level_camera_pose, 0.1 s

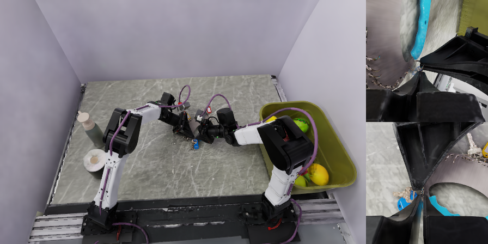R 56 840 492, -81 51 29, 35 2 94, 4. L 29 840 502, 86 48 -16, 46 -88 -13, 2. Camera 881, -1 82 57, 100 2 0
R514710373419551529535502594004 L507710375586548484546412487002

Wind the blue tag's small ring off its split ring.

R515711373420552530536502593001 L507711376583553486552415487000
